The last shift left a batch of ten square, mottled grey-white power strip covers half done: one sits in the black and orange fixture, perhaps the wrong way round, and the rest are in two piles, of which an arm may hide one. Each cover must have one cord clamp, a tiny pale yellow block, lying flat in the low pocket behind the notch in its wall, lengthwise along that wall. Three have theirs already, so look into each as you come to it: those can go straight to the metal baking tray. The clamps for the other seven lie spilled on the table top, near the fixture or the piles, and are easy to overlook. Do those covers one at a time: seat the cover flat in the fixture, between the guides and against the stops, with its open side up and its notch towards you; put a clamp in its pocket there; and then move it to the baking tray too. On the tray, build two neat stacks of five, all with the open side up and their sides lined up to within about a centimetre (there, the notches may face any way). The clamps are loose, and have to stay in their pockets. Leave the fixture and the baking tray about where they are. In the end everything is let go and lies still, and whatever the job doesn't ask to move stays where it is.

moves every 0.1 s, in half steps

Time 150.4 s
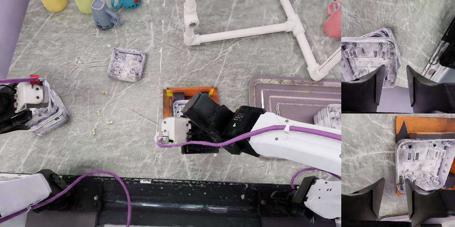C571 R516668291461591515497482598046 L407647297535593511527501404046

hold
hold
hold
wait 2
R500500500500500500471
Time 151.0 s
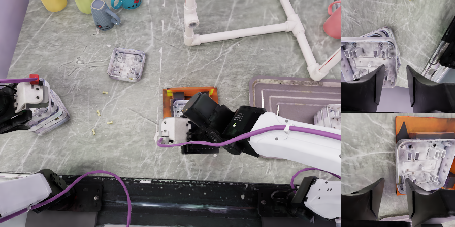C571 R516668291461591515497482598042 L407647297535593511527501404046

R500500500500500500471
R500500500500500500479
hold
hold
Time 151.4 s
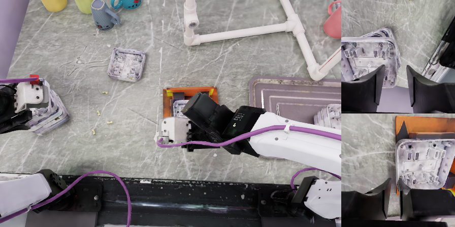C571 R516669291461591515497482598017 L407647297535593511527501404046

hold
hold
R500502500
hold
hold
R503502501
hold
R503502501
R503504501
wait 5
R502502499500500500529
R502504499499500498529
